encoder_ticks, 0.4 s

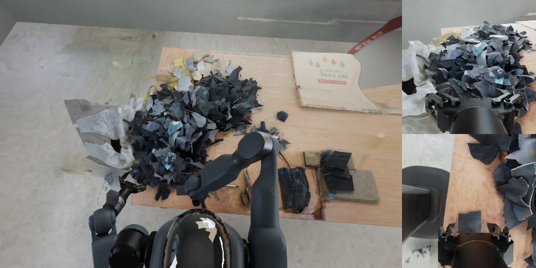R joints 42 92 -104 115 105 -41 19, 234 28 28, 1 0 -100, 99 12 1, 71. L joints 109 -80 -73 -136 -15 34 44, 307 329 166, 80 -22 -56, -26 -96 -1, 103. Camera 67 3 1241, 42 2 -91, 7 -100 1
2523,3090,859,3352,3242,1578,2259,71,3285,1134,1214,501,1882,2431,2543,103

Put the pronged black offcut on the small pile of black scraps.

2521,3091,862,3351,3238,1575,2253,71,3285,1134,1214,501,1882,2431,2543,103
